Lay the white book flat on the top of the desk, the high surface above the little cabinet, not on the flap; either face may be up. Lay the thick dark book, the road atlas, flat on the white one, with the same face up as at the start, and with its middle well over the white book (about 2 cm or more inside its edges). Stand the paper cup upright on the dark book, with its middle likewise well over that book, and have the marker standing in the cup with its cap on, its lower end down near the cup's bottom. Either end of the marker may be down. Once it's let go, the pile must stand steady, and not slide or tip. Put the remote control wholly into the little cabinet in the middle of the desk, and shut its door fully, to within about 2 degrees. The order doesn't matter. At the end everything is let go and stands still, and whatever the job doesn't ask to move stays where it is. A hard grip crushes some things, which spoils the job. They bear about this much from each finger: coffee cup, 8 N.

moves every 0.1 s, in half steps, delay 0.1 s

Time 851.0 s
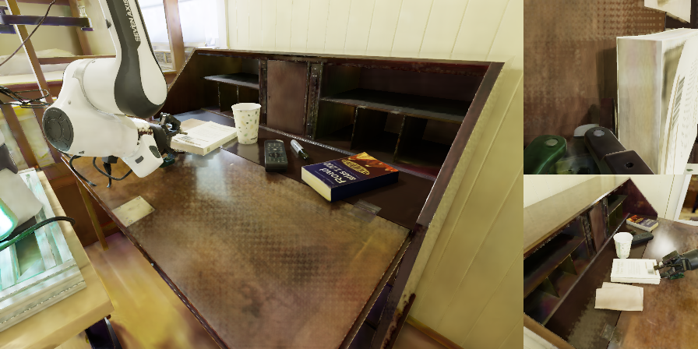C528 R441572429527541587520409536052e405427374

R506504512
R506504512
R504504511
R503504508
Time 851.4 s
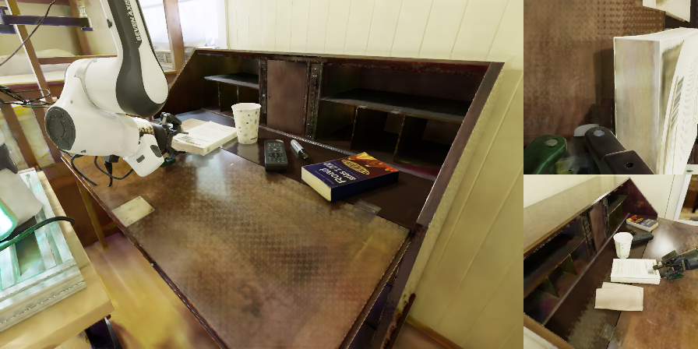C528 R442572430527541587520409536052e404427374

R503506504
R503506499
R501504498
R501504498
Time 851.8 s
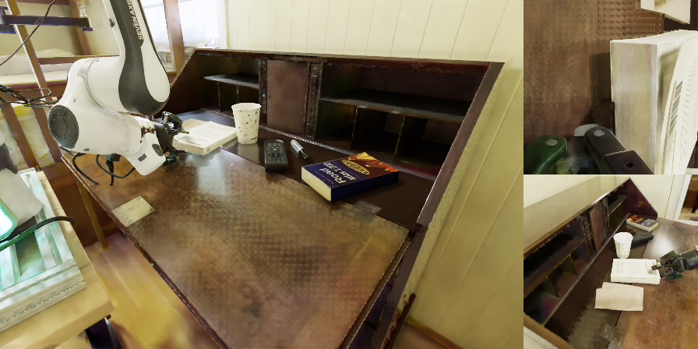C528 R442572431527541587521409537052e404428375

R501504498
R501504498
R501504498
R501504498
R501504498
hold
R501504498501500498460
R501504498501500498460
R501502498503500499460
R504496502503500499461
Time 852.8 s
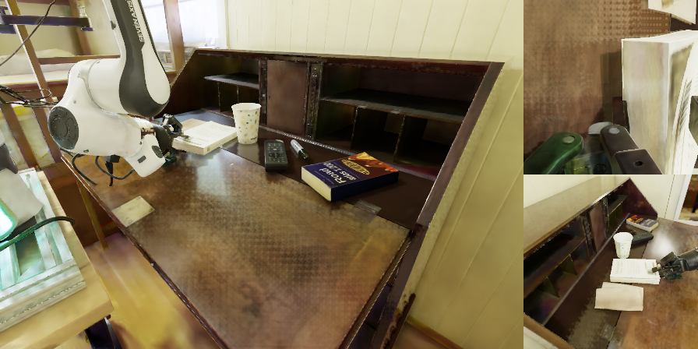C528 R441574430527542587522410537031e405428376

R505490503504500497469
R504490500502500496469
R503490499502500496469
R503490499
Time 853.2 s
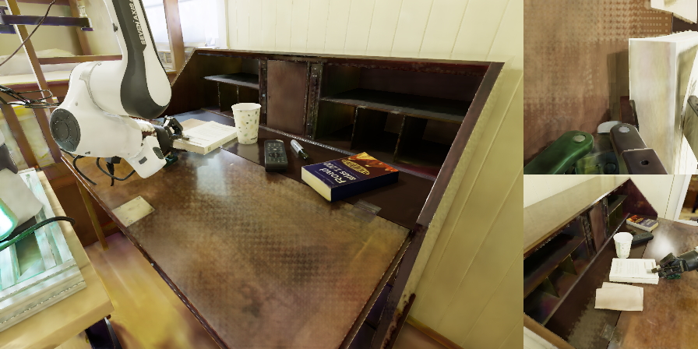C528 R442574431527541587521409537031e406429376

R500492500
R498492499
R498494499
R497462510506500496490
R498428519512500493490
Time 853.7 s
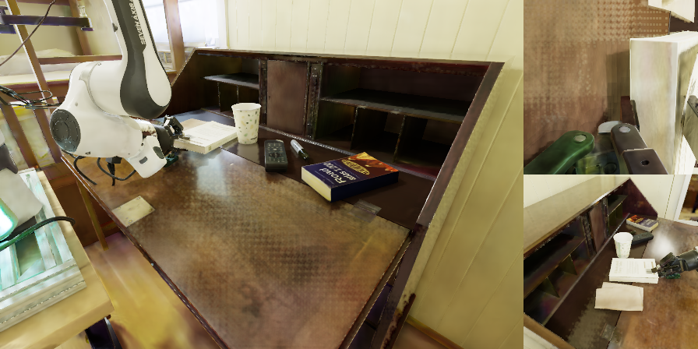C528 R443572431528540587520409536030e404427375

R496398527518500491490
R492380531521500488471
R486370533523498489473
R481368535523498489474
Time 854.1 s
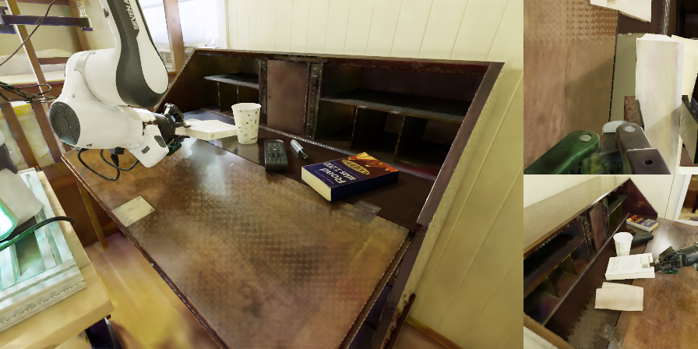C528 R444561435530532590514405529025e399424370

R478400527518498495476
R477430520512498497476
R479460512508498502476
R482478509
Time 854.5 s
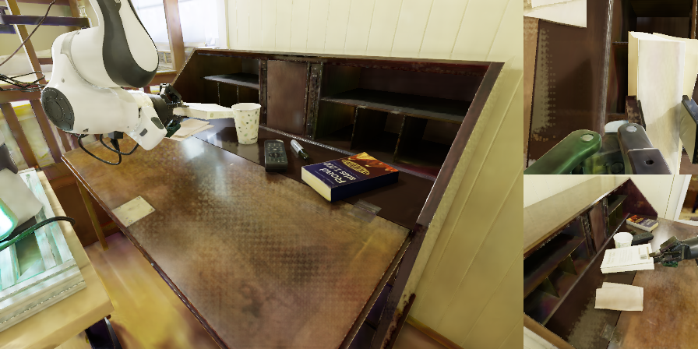C528 R443550437531524592510403522025e391420364

R485486508
R487488509
R489488508
R492490507
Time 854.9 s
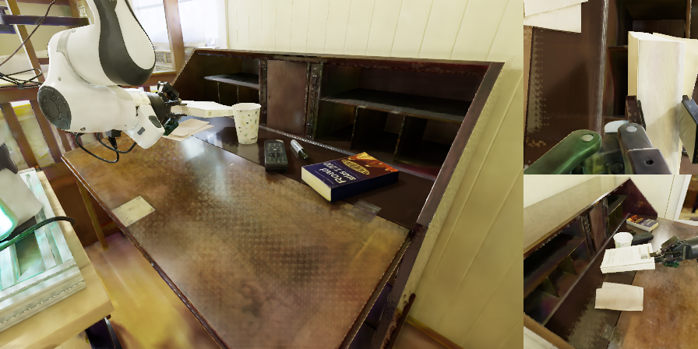C528 R442549438530523592511403521025e389419363

R496492505
hold
hold
R501504498
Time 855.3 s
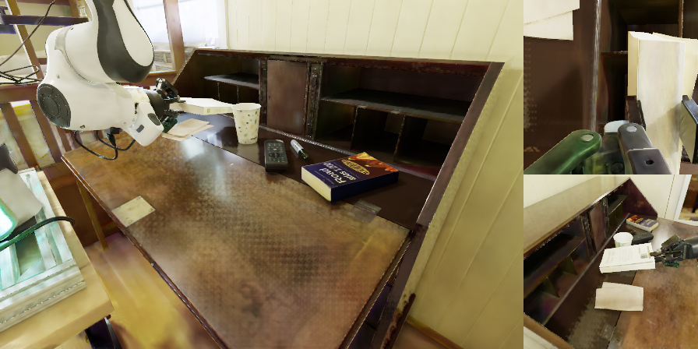C528 R442548438530523593511403520025e388419362

R501506498
R501504498
hold
hold
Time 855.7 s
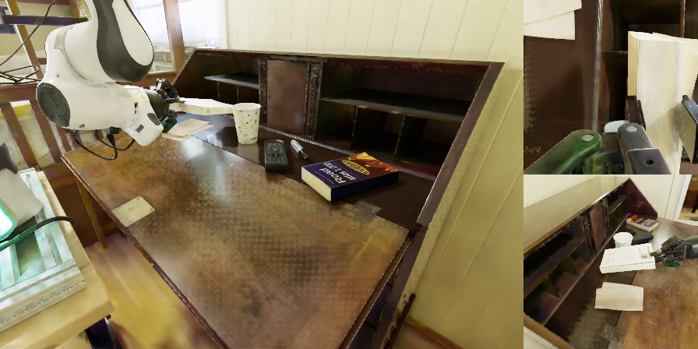C528 R442548438530523593512403521025e386419361

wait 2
R503456512501502498490
R504410524502506496490
R509364531504508495490
R512332535510510494490
R523322518512510493490
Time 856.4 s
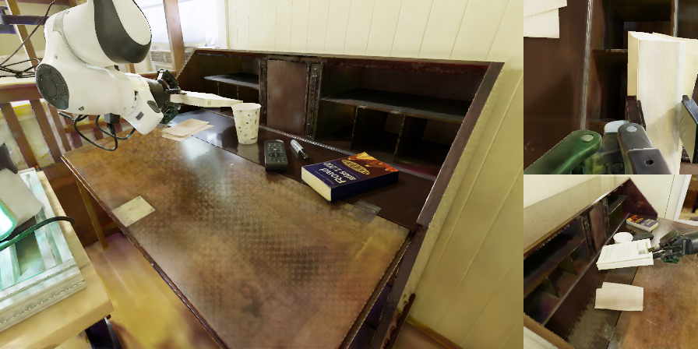C528 R443537442532524592511403522025e376417353

R533326500512512493490
R556344476512512494490
R571356463510512494490
R593378463508510493490
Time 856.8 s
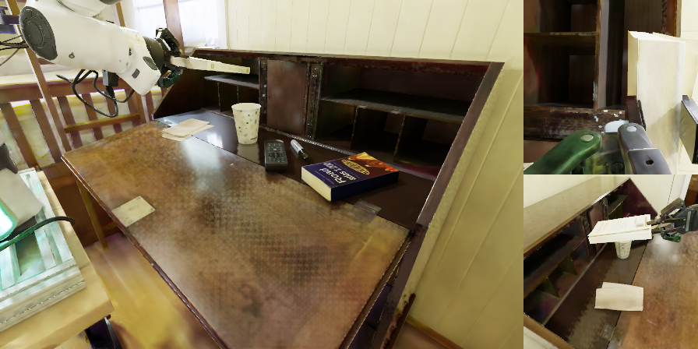C528 R449514442537519591510402516025e359418338

R613396463507510495490
R622426476507508495490
R622454492504508495490e563484535
R617478505502506496490e580478550
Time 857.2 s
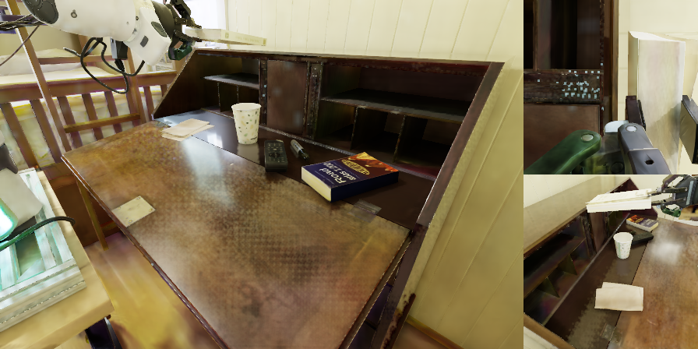C528 R464499436544512589507401510025e357420335

R617498519
R618508532499502497490
R622514541499502497490
R602518538
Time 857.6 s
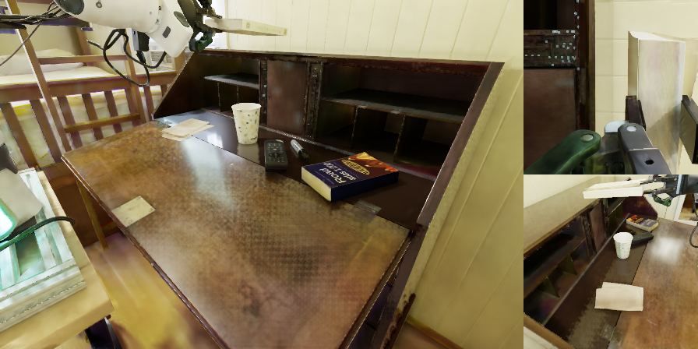C528 R476497438546511588507401509025e363418340

R606518538501502498490
R612516536504504497490
R620512536504506495490
R605512530504504497490
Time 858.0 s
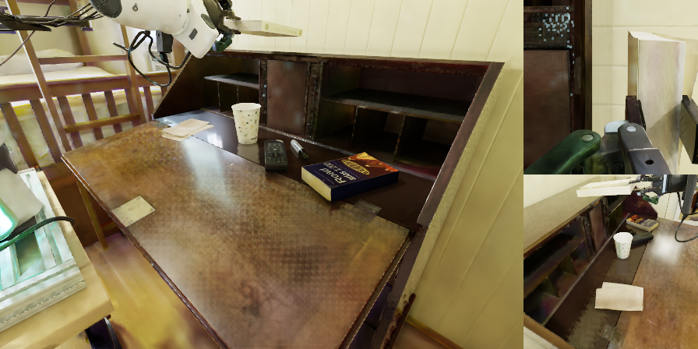C528 R487497442547510588506401508025e373417348

R607514531504504497490
R611514531504506497490
R621512534504506495490
R603512530504506495490
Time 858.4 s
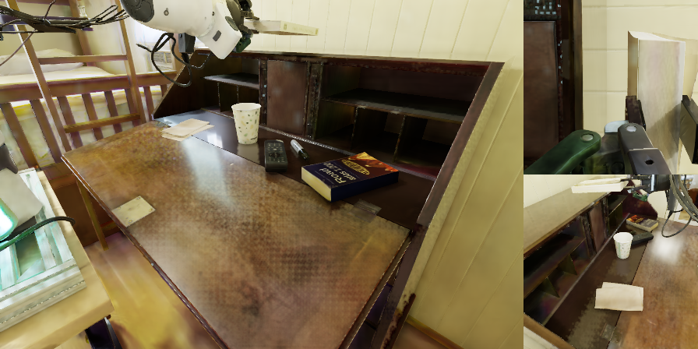C528 R498497445549509587506400507025e382417355

R607518531504506495490
R609524532504506495490
R610524530504506495490
R596540531
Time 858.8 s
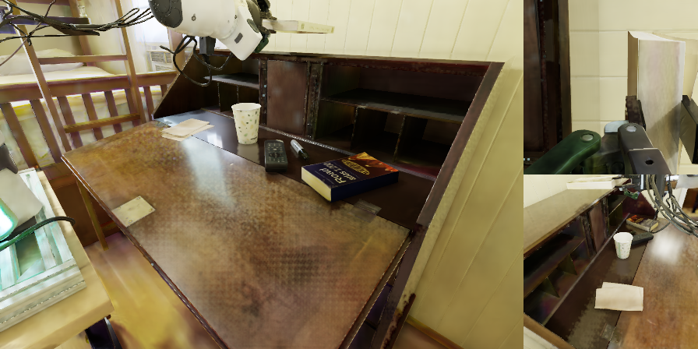C528 R511498449552506585504400505025e390420363

R578552526
R562558523
R548548516
R543542512
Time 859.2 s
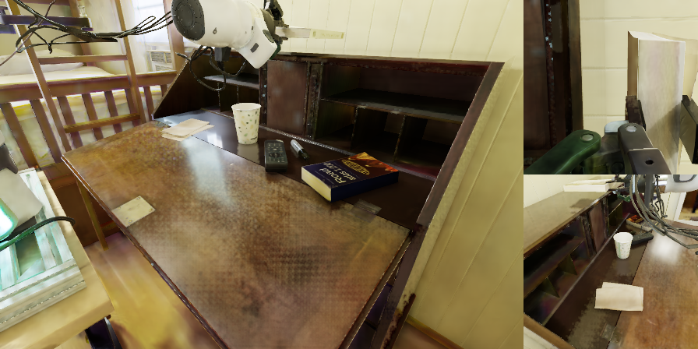C528 R516503452552506585505400504025e396422368

R538534509
R534532507
R532532507
R532534507499500493490
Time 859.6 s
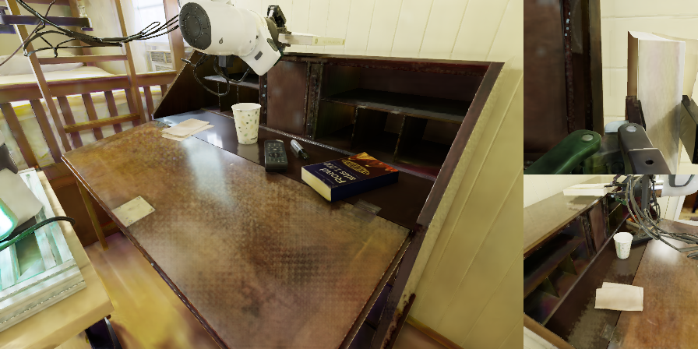C528 R517506453552506585506400504025e399424371

R532534507499500493490
R532534507499502493490
R531530504499502493490
R528524502499502493490
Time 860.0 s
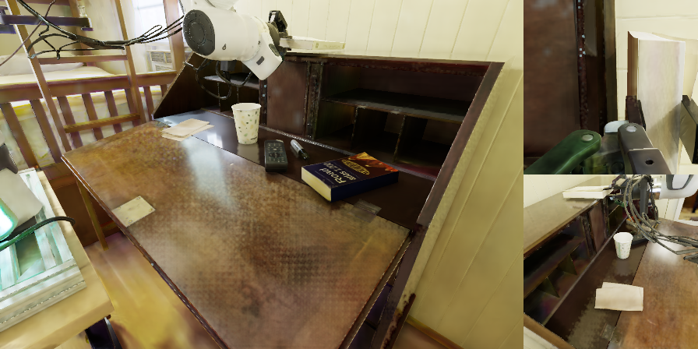C528 R518508454552507585506400504025e400425372

R526518501499502493490
R524516500499502493522
R524516500499502493522
R524518500499502493522
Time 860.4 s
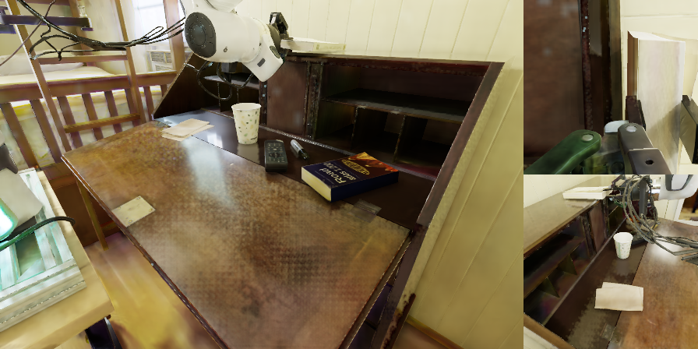C528 R519508455552506585505400503032e401426373

R521522499498500495514
R516524499496500498505
R509520500
R502516501
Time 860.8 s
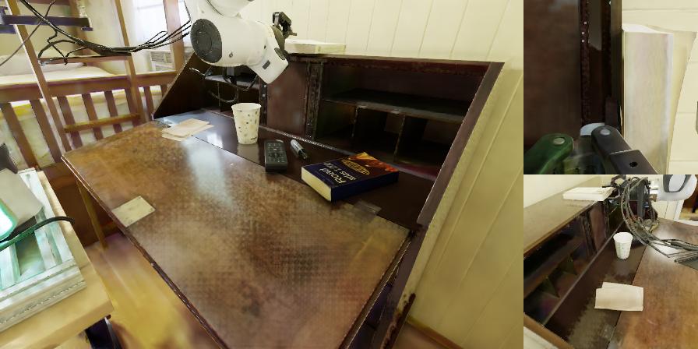C528 R522509454553505585503400504047e403427374

R496510500
R494504499
R495500497
R495500496
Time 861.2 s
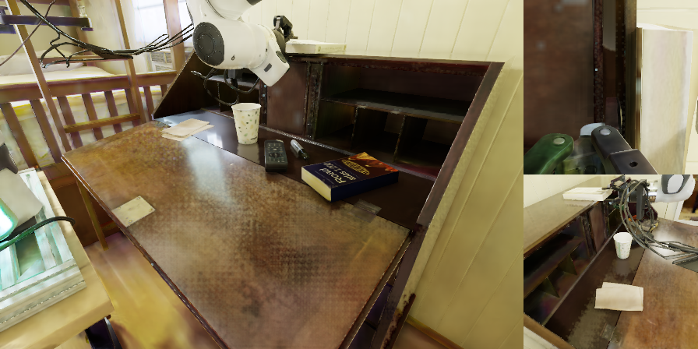C528 R522511455552505585503400505047e404427375

R495500496
R495500497
R495500497
R495500497
R495500497
R495500497
R495498497
R495498497
R496496500
R496496500
R496496500
hold
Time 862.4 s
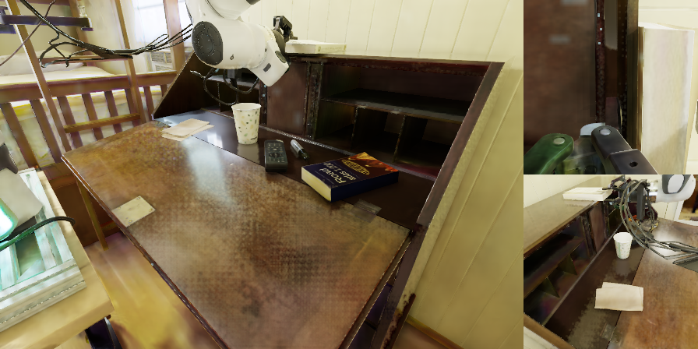C528 R522511455553506585503400505047e404427375

hold
hold
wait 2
R485502475
R471502449
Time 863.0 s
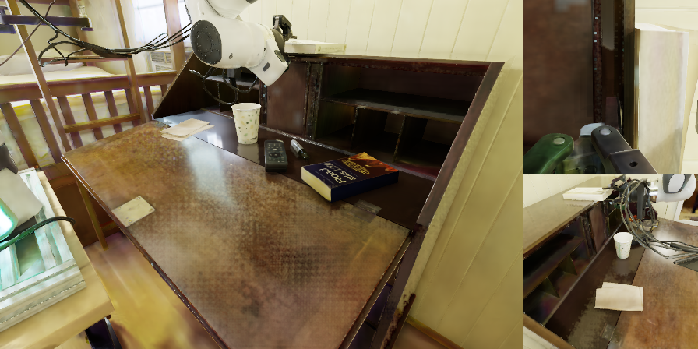C528 R521511454553506585504400505047e403426374

R460500426498498499500
R469502412486492498494
R481502406476486495494
R499506409467482495500
